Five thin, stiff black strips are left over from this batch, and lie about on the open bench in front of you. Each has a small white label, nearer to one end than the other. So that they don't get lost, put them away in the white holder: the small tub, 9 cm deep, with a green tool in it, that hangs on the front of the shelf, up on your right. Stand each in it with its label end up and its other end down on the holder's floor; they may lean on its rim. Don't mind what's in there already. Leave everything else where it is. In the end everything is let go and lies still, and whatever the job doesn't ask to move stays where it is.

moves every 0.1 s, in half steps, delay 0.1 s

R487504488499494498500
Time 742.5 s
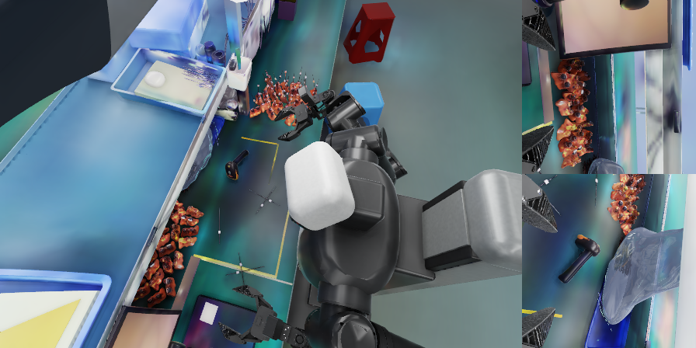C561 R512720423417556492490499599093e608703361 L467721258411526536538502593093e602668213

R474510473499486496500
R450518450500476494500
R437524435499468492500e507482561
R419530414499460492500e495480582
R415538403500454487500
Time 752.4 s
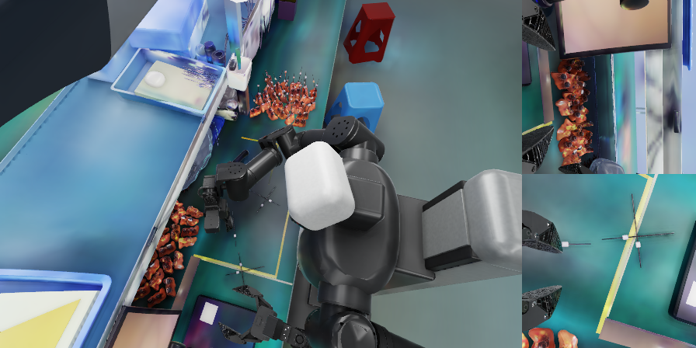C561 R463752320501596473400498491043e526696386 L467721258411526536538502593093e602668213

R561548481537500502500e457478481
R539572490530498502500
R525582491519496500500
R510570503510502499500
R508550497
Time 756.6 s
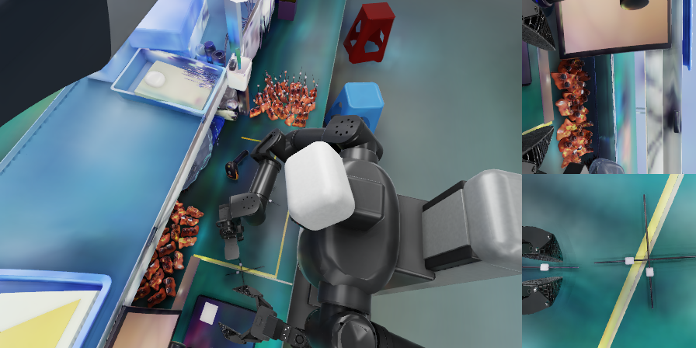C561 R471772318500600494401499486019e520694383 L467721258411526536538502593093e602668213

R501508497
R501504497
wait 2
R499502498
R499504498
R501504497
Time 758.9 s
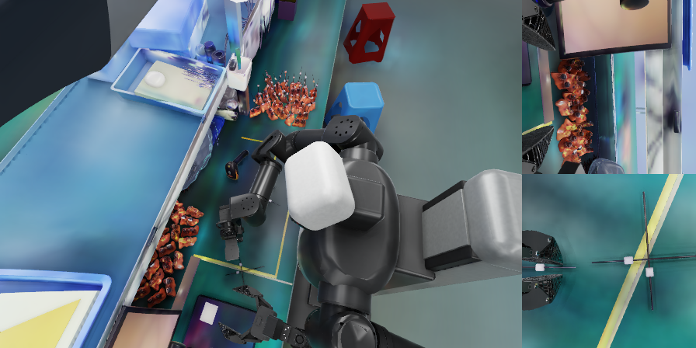C561 R471774318500600493401499486009e521695382 L467721258411526536538502593093e602668213

R503500501500500500495
R501500504
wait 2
R501484502
R501468502
R496438501
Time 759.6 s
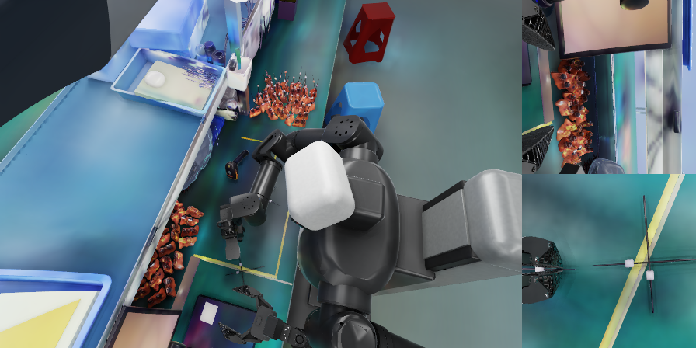C561 R472771318501600493401500486002e520693383 L467721258411526536538502593093e602668213

R492420503
R490430501
R492448501
R496474501
R496488499e489484504
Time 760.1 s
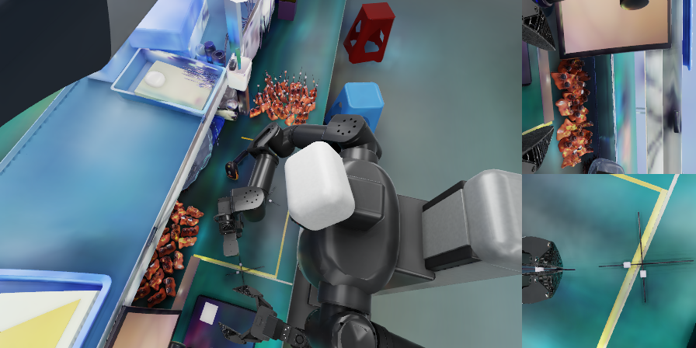C561 R472758318500600493401499486002e516688385 L467721258411526536538502593093e602668213

R498496501e491488503
R496496501
hold
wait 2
R495486510495506504499
R490472520490510508499
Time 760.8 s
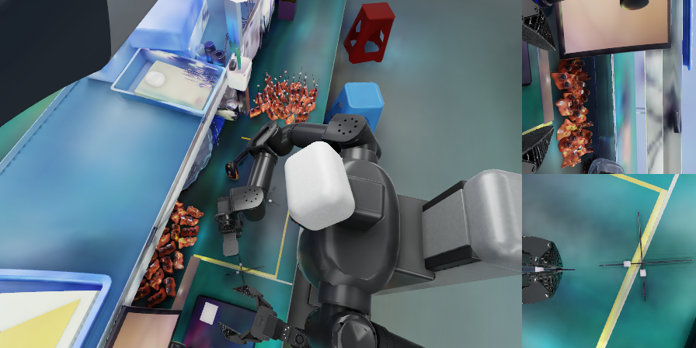C561 R471757319499600493401498486002e517687387 L467721258411526536538502593093e602668213

R486452537480520516499
R483438547474528522499
R481424566471536527499
R482414574468540530499
R483414589469544532500
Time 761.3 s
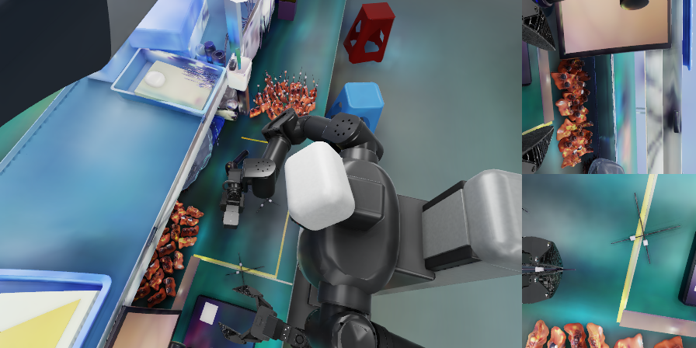C561 R466742331477594476403479511002e533689400 L467721258411526536538502593093e602668213

R485420596471548532499
R491428605473550531499
R494436610475552530499
R503444618478554529500
R508446618479554531500e636552422
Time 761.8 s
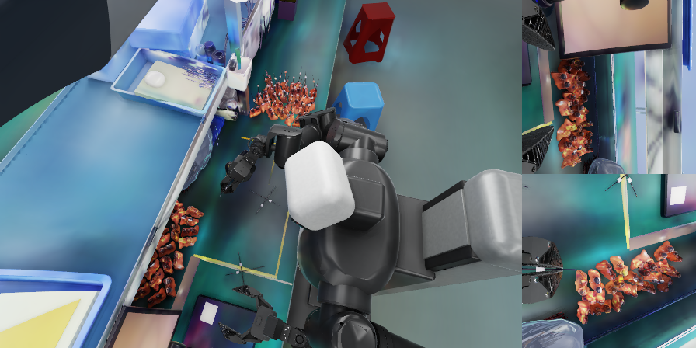C561 R462723356440576474427461555002e566696403 L467721258411526536538502593093e602668213

R515450620479554531500e626554396
R521454626480556528499
R530454627483556529499
R535452623484556531499
R543456621483556529500
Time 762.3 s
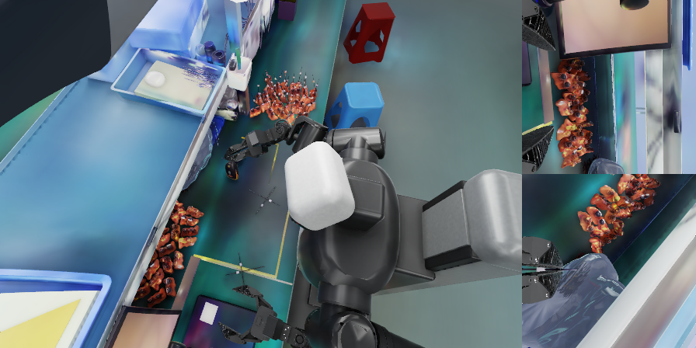C561 R465708386414551498473458586002e592707378 L467721258411526536538502593093e602668213

R547454619485554529499
R554452617485554531500
R560452615486554533499
R567452610486554533499e535482462
R574452607487552530499
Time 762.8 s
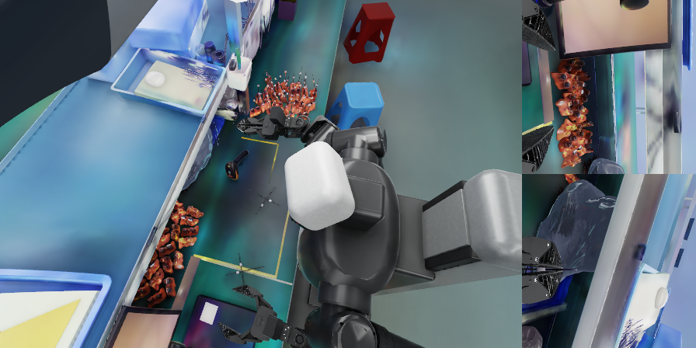C561 R477695415411528536528471592002e597710350 L467721258411526536538502593093e602668213

R580452601488550527500
R582452598489552529499
R575458586492546524499
R567470574491538522499
R549476555493528517499e513492508
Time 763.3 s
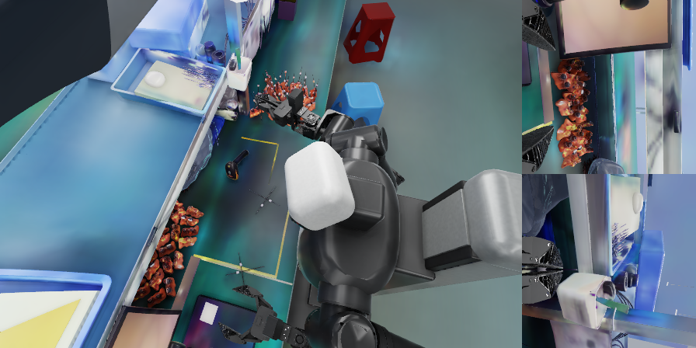C561 R497681440431510571571494570002e606706349 L467721258411526536538502593093e602668213

R537488538493520511499e509496507
R517492519498510505499
R507498508
hold
hold
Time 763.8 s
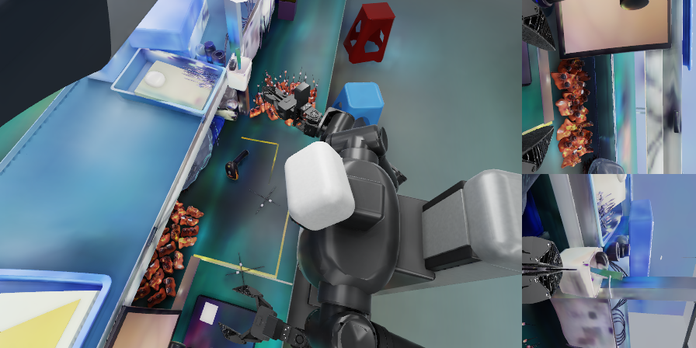C561 R501680445437509577577499564002e607705352 L467721258411526536538502593093e602668213

hold
R498486513501500502499
R498470524501498504499
R495440544503498508499e490500580
R494420560503498509499e487494608
R493396577505496509499
R492382586503496509499
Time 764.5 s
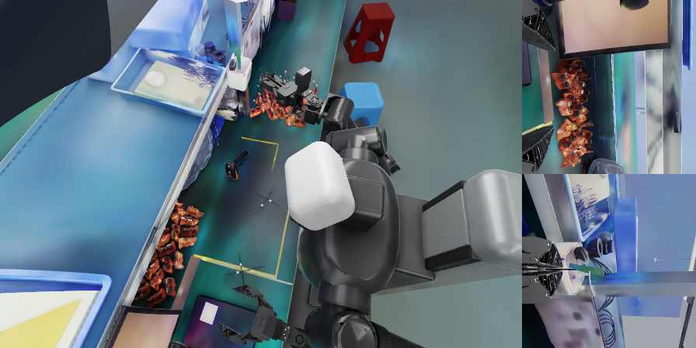C561 R499668454434506575575503566002e603705368 L467721258411526536538502593093e602668213

R490374591501498510499
R485380588497498510499
R474400583494498508499
R463418577493498509499
R456456562491496505499
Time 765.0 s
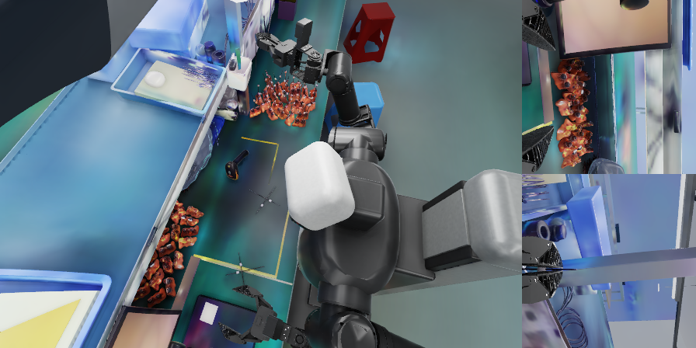C561 R494642475432503573573509568002e589696399 L467721258411526536538502593093e602668213

R455480552491496505499
R468520535493498505499
R480548520
R490576508
R496588501
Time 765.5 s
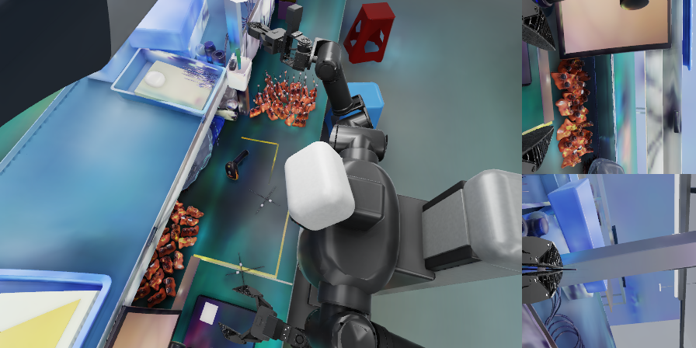C561 R487642485431503572572515568002e584692405 L467721258411526536538502593093e602668213

R497588499
R497582497
R499570496
R499560498
R499542498
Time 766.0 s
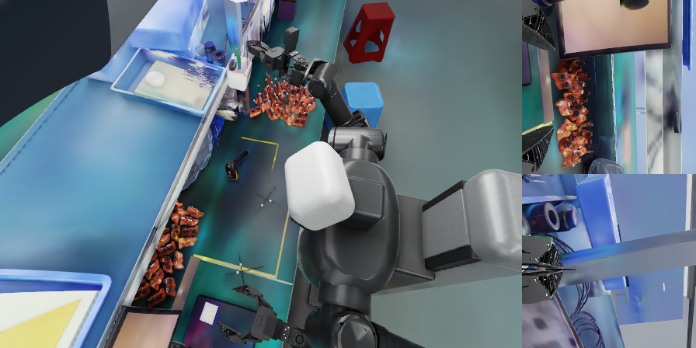C561 R486661485431503572571515568002e589699395 L467721258411526536538502593093e602668213

R499532498
R497518499497498499519
R498510501497500499519
R499504498500500500516
R499500498500500500506
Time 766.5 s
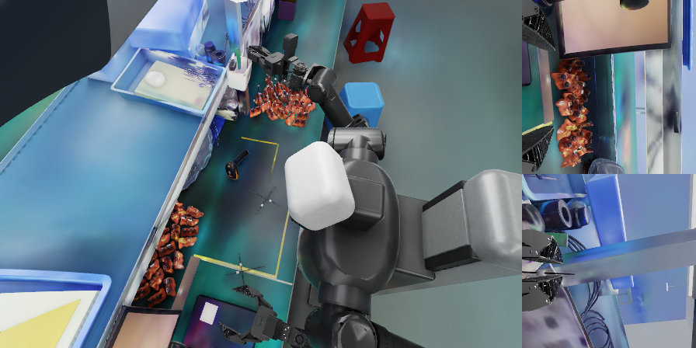C561 R486665486431504572572515568016e590701392 L467721258411526536538502593093e602668213

hold
hold
hold
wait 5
R501490502
R501480504
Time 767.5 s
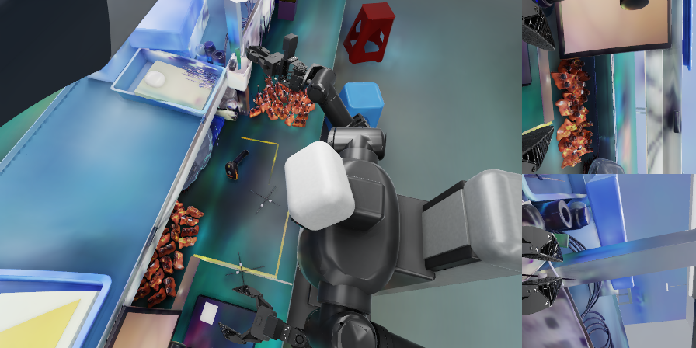C561 R486665485431505572571516568019e590700393 L467721258411526536538502593093e602668213

R509464501
R515456495
R522464467501496496500
R528478441500492489500
R513508411503488478500
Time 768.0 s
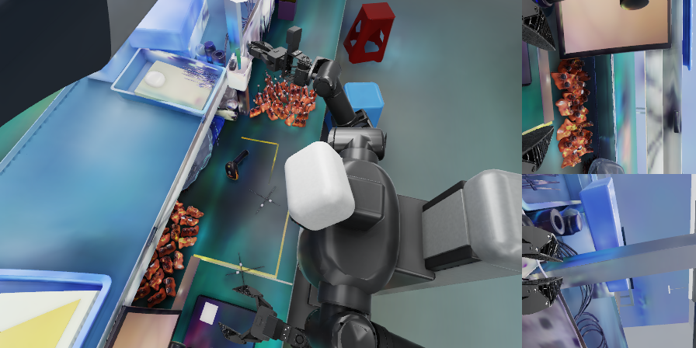C561 R489658480429507570570514570019e591698395 L467721258411526536538502593093e602668213

R495532391502482470500
R474552378502476463500
R469556382504474463500
R462568382503472461508
R461576384503472461508
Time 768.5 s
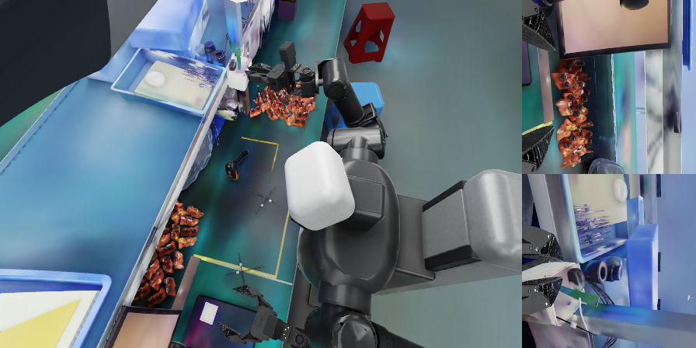C561 R485669452422528556557494582020e596693398 L467721258411526536538502593093e602668213

R460580387505470460510
R462588388503468461506
R466594391503466461508e503424556
R470598392503466461506e492412562
R482608394504466458508
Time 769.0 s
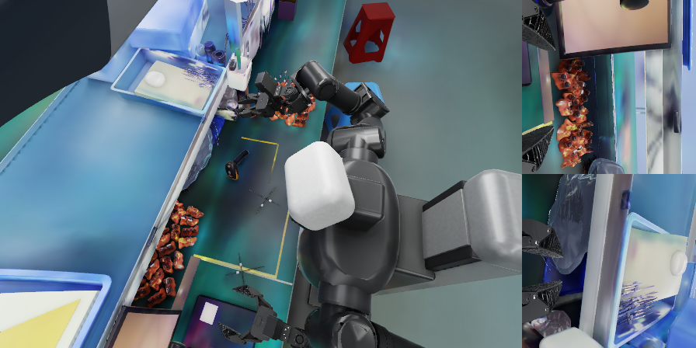C561 R475689424423553536528477593032e594679410 L467721258411526536538502593093e602668213

R486608395504466456506
R493606396502464459508
R500606398502464459506
R513608400502464459505
R526608406504464458500
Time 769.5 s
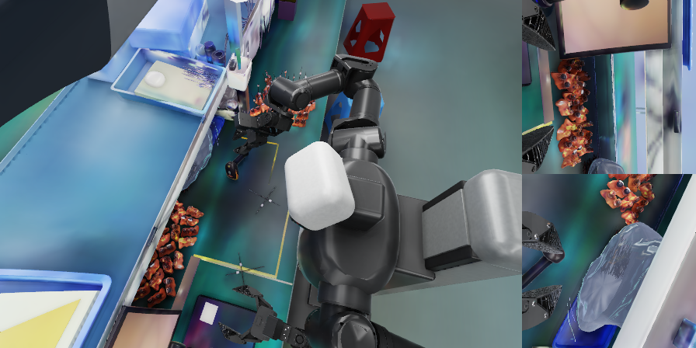C561 R472714396437576515488472595042e578652424 L467721258411526536538502593093e602668213

R543610411506462458500
R555614410508460457500
R558608405504460456500
R556598406504458456500
R558590412508456457500
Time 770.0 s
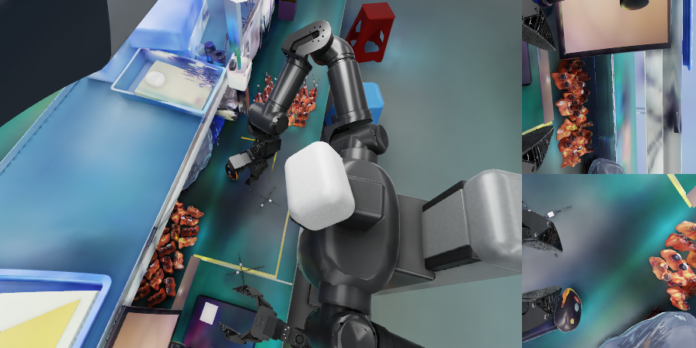C561 R482739373466594501448480583043e540619418 L467721258411526536538502593093e602668213

R561586415510454456500
R554584426509458461500
R546582439509464467500
R532580463507478478500
R518576479502488489500
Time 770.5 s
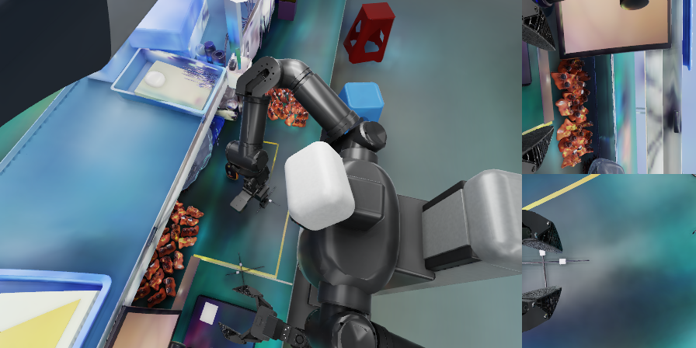C561 R495759355498600503419496558043e508624397 L467721258411526536538502593093e602668213

R509558495501496496500
R506542500
R501522502
R499508503
hold
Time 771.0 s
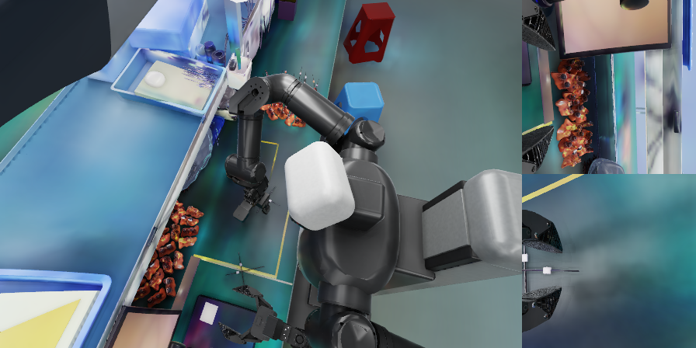C561 R497770353501600504417499556043e502633392 L467721258411526536538502593093e602668213

hold
hold
hold
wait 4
R502506499499500498479
R503510501499500498479
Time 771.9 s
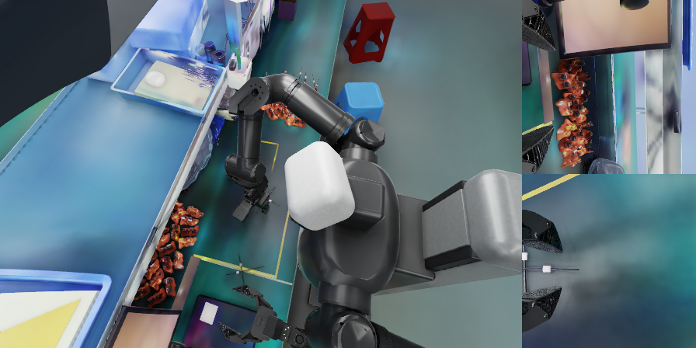C561 R496770353501600504417499556042e502633392 L467721258411526536538502593093e602668213

R503516501500500500479
R504518501500500500489
R503516501500498500495
R500510500
R502504499500500500481
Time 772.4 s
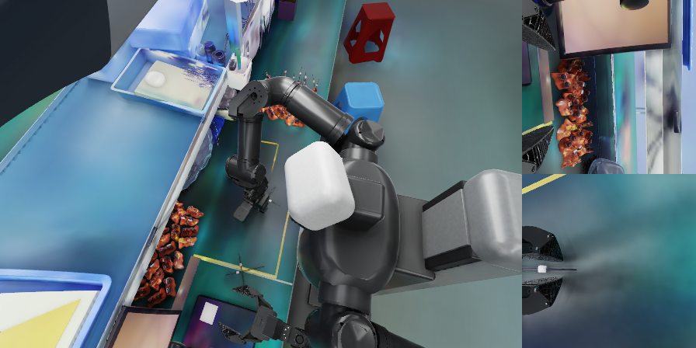C561 R496774354501600504417499555019e502636392 L467721258411526536538502593093e602668213

R502502499500500500481
R500502500500500500488
hold
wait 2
R500486500
R500470500
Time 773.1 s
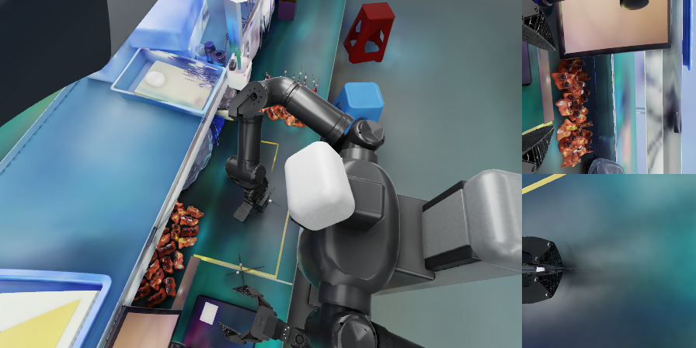C561 R497774354501600503417499555002e502635392 L467721258411526536538502593093e602668213

R497440499
R497420497
R494430496
R496448495
R501474497
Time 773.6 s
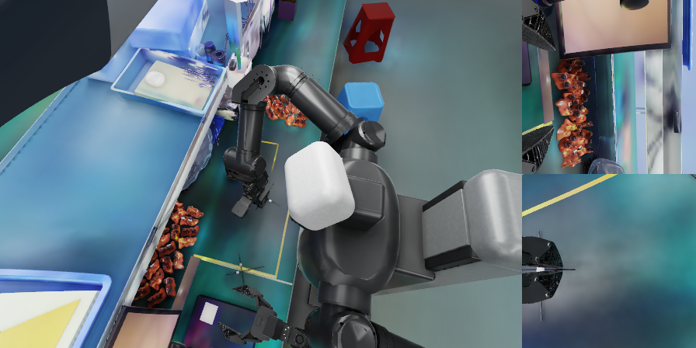C561 R496760354501600504417499555002e505626395 L467721258411526536538502593093e602668213

R501490497e505500507
hold
hold
hold
hold
